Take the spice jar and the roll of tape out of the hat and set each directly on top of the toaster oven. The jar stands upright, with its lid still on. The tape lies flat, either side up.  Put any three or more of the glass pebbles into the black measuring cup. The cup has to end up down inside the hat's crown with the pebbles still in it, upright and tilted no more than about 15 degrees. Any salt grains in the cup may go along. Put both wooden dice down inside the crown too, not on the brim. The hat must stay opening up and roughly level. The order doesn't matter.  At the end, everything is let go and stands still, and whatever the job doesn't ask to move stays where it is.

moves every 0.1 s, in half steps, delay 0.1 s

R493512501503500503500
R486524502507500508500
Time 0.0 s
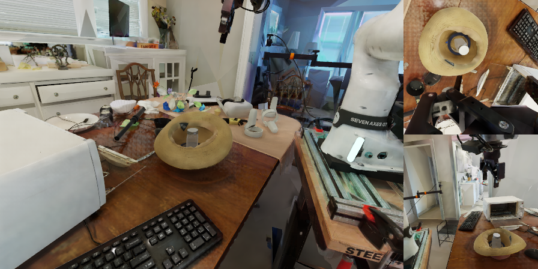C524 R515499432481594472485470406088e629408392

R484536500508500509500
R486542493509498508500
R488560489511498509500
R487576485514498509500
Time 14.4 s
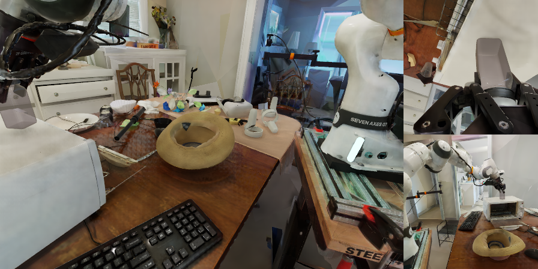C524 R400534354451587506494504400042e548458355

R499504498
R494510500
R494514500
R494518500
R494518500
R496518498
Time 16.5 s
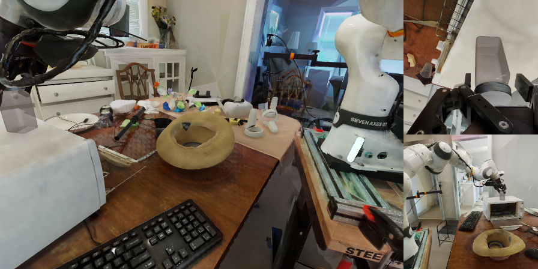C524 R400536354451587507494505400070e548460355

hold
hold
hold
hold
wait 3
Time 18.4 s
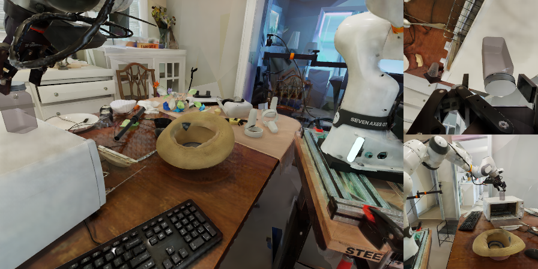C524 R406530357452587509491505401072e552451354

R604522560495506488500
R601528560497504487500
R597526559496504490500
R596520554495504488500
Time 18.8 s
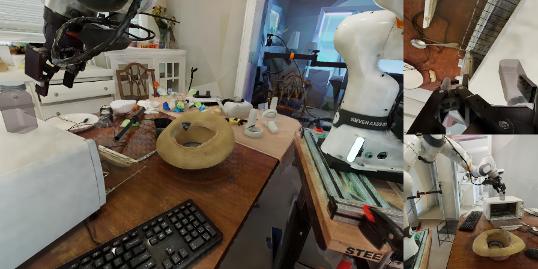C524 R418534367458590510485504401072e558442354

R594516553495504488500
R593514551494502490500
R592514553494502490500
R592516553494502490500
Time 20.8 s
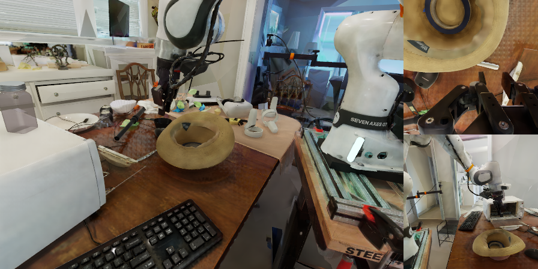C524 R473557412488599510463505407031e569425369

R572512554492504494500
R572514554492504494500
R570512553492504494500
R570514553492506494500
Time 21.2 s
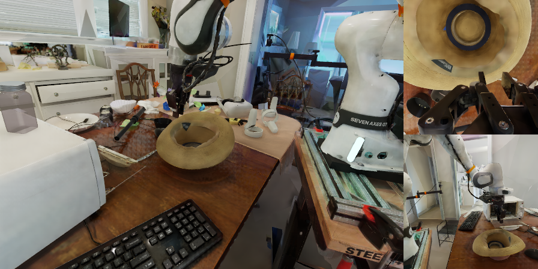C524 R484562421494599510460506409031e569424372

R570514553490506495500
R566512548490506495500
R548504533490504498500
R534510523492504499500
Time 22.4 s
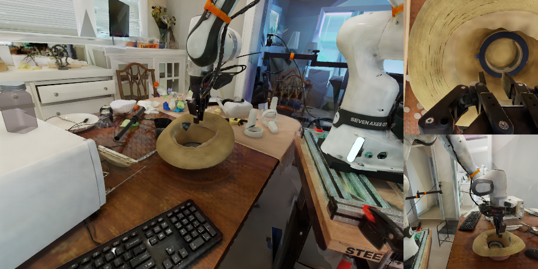C524 R501572434502600506454506411031e566425378

R507504505497500500500
R504502502
hold
hold
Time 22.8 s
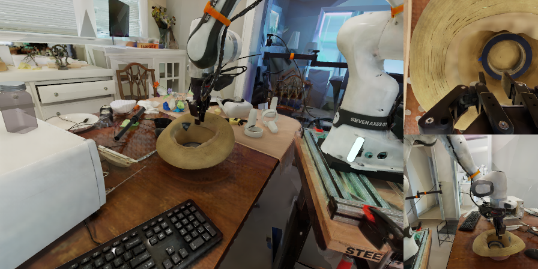C524 R503573435503600506454507412031e565426378

hold
R497496500
R497496500
hold
hold
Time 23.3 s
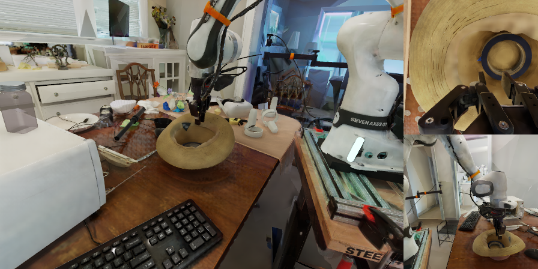C524 R503573435503600505454506412031e565426378

hold
hold
hold
hold
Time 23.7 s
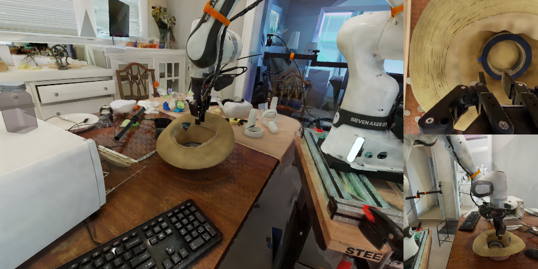C524 R503573435502600505454505411031e565426379

R497496500
hold
hold
hold
R498514501500502503500
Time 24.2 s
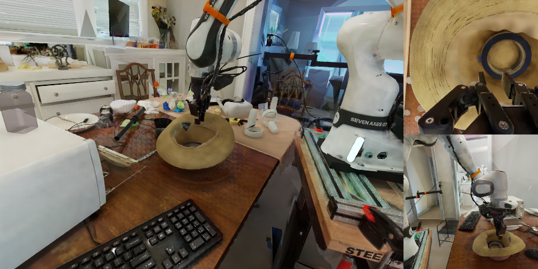C524 R502572435502600505454505411031e565426379

R497528503501504504500
R500556503501504504500
R504582507504506502500
R506580510506504500500
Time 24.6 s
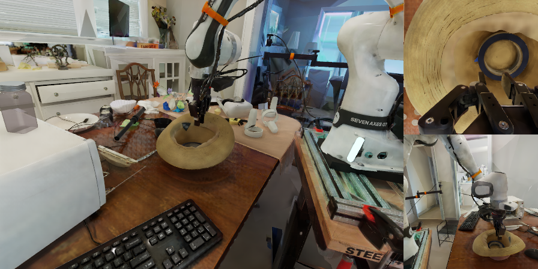C524 R502575434500600502452502412031e564427380

R505594514510502499500
R499596514510500499500
R496596514508500501500
R496588517507500499500
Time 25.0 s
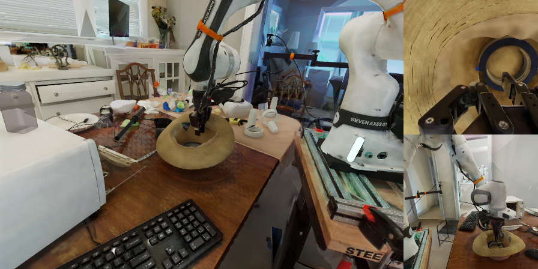C524 R503585433500600502451502413031e558432381

R496578517507500499500
R496566517507500499500
R496556514507500499500
R498550513507500499500
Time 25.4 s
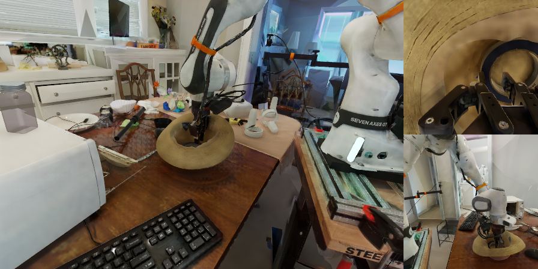C524 R503594434501600502451502413031e552438383

R499546511508500501500
R501544510507500502500
R502536511506500500500
R509534508506498498500
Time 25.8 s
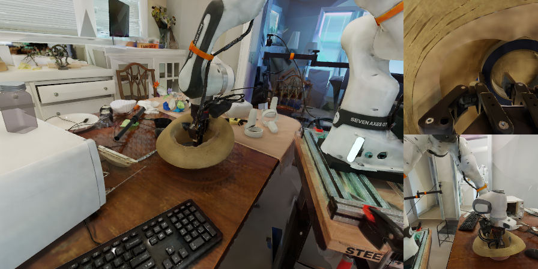C524 R503597434500600502450502413031e551441383

R514530507506498495500
R515530505505498493500
R515530505505498493500
R515530505505498493500
R515530505505498493469
R515530505505498493469
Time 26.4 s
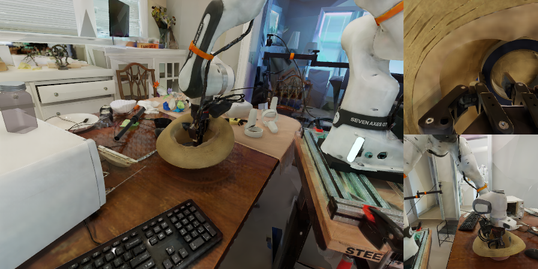C524 R503597434500600502450502413030e551440384

R515530502505498493472
R513532497505498493481
R514532498505498493484
R517534501505498493490
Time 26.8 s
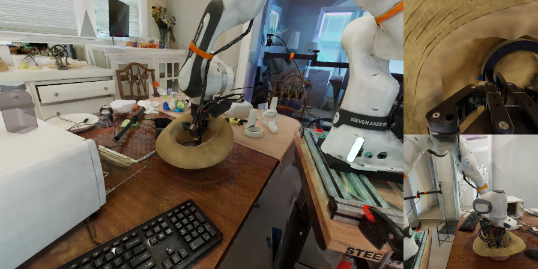C524 R502596434500600502450502413007e551440384

R520532504505500493500e484520500
R524532506505500493500
R522532504505500493500
R522532504505500493500
R522532504505500493500
R522532504505500493500
R522532504505500493500
R522532504505500493500
R522532504505500493500
R522532504505500493500
R522532504505500493500
R522532504505500493500
R522532504505500493500
R522532504505500493500
R522532504505500493500
R522532504505500493500
R524516506505500493500
R522502507505500493500
R524494509505500493538
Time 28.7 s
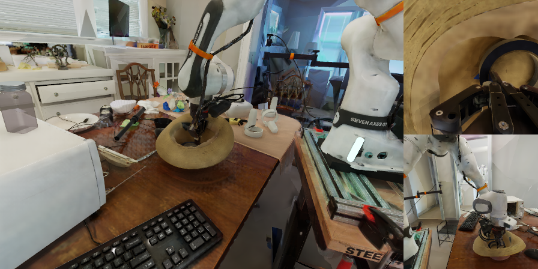C524 R502596434500600502451502413000e551440383

R524484509505502493538
R524480506503502495536
R521478500503504495527
R523486496503504495518
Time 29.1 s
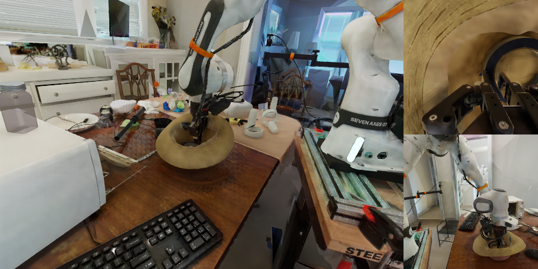C524 R502594436501600503452503412024e551440383

R523492493503504495510
R523498493503504495500
R523500493503504495500
R522500494503504495500
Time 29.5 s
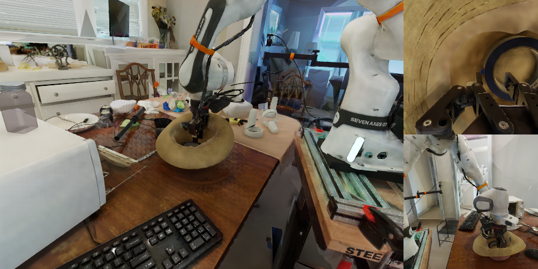C524 R502593436501600503452502412038e552438383

R520500496505504496500
R517500495
R511500498
R506498500
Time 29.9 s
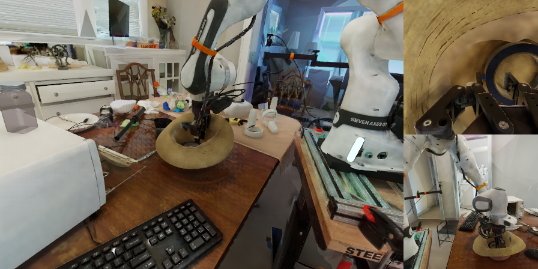C524 R504593435503600503451504413038e552438382

R500498506
R497498505
R497500505
hold
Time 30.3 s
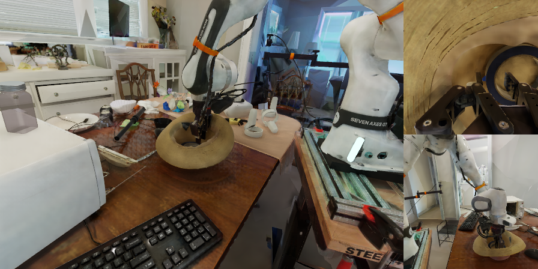C524 R505593435503600504450505413038e553438382

hold
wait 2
R491510505
R484518512503498503500
R484532512
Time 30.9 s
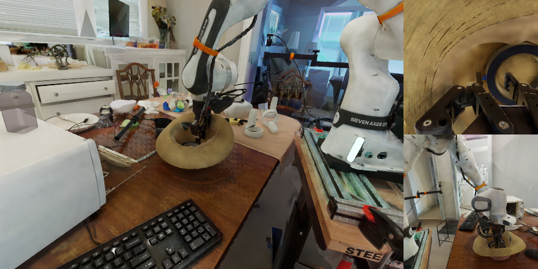C524 R505593436502600505450505413038e553438382

R485542510
R487548509
R488548511
R485546510
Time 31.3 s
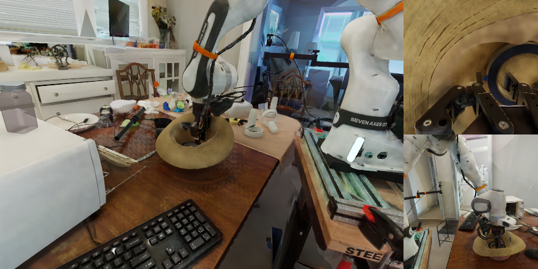C524 R505595436502600506450506413038e552439383

R484542509
R487532503497498500500
R493524498496498498500
R495518497
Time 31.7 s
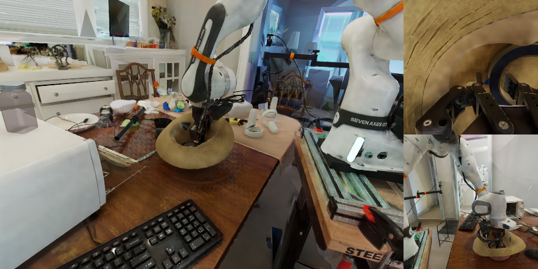C524 R504598436502600506450507414038e550442384

R493516495
R493516495
R493516495494498500462
R493516495494498500462
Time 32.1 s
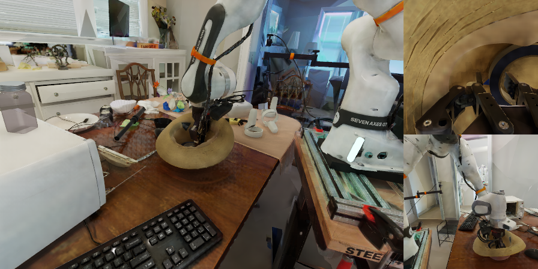C524 R504598437502600506450507414037e550442384

R493516495494498500465
R493516498496498498474
R496514501496498498481
R496514501499498498481
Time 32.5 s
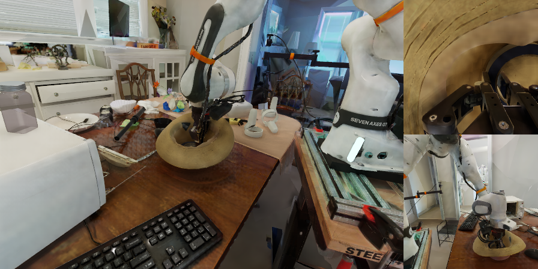C524 R504598436502600505450505413020e550442384

R496514501499498498481
R496514501
R496514501
R496514501
R496514501
R496514501
R496514501
R496514501
R496514501
R496514501
R496514501
R496514501
R496514501
R502500499499500496490
R507484496498500494490
R507464496498498494490
R507444499
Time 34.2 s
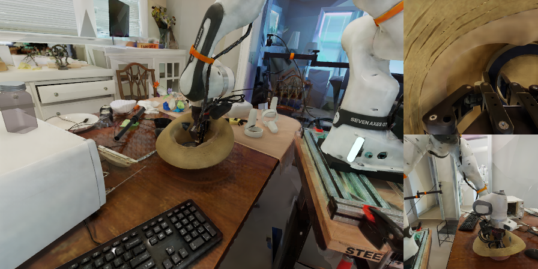C524 R504598436503600503451504413020e550441384

R503404497
R502368493
R501342480
R502332466497508500490
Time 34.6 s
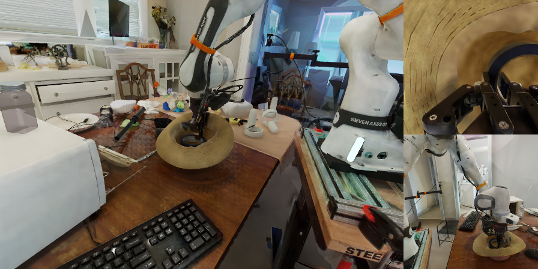C524 R503588438505600505453507412020e554437380

R495336446496510501490
R487346431496510501490
R473368415494512502490
R459386405495514504490
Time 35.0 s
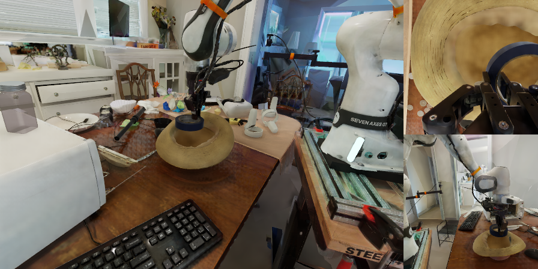C524 R498566433505600505451507413020e567425377

R452414406497514503490
R449434415498514501490
R447448427500512500490e520488496
R446460433500512500490e506498492
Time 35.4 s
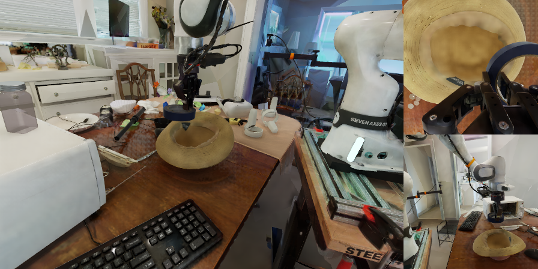C524 R490554419503600503447504415020e575419375

R443466433500512500490
R442470431500512500490
R439476428503514500490
R437480428504514499490
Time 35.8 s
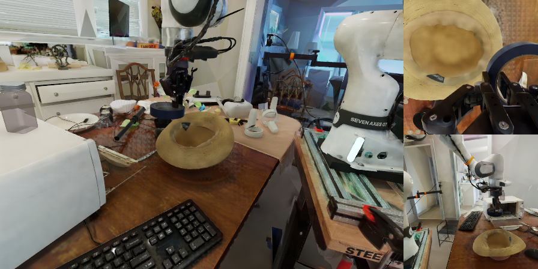C524 R482550409502600501444502417020e575420373

R435486429504514499490
R434488428503514497490
R431488428502514499490
R432488429502514499490
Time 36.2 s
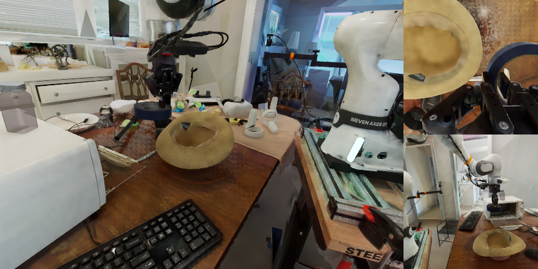C524 R473547398501600501441501420020e572422369

R431488428503514500490
R430488426503514500490
R430488426503514497490
R430488426503514497490
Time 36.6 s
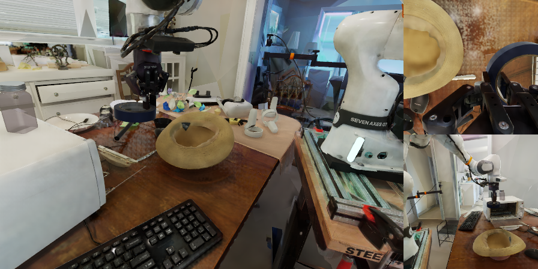C524 R464545387501600500437501422020e569426365

R428488427503514497490
R428488427503514500490
R428490427503514500490
R428490427503516500490
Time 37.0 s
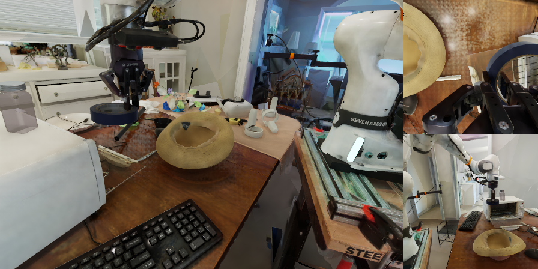C524 R455544375501600500434501425020e565432360

R428490430502516499490e457552487
R425490430502514499490e452556491
R425488430502514499490
R425488433502514499490
